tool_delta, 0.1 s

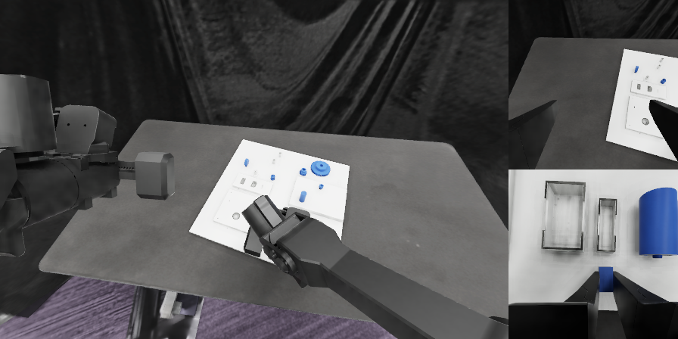R 77 521 182, 12 92 37, 95 0 -31, 9. L -203 274 240, 6 63 77, 100 1 -8, 86. Camera 555, -1 77 64, 100 1 0

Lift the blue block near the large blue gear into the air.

R499500503500500500491 L500500500
